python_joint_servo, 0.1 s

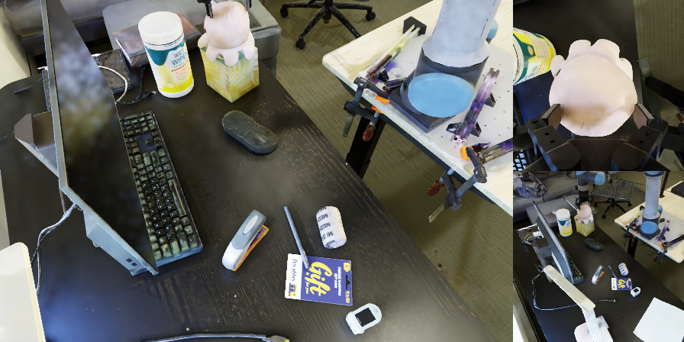R joints -241 -82 106 -113 -90 44, 367 -387 243, -1 1 -100, -97 26 1, 85. Camera 737 329 718, -29 -48 -82, -84 54 -2
arm.servo_j([-4.209, -1.427, 1.846, -1.978, -1.569, 0.766])
arm.gripper.move(0.085)

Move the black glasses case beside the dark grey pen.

arm.servo_j([-4.209, -1.453, 1.805, -1.916, -1.569, 0.766])
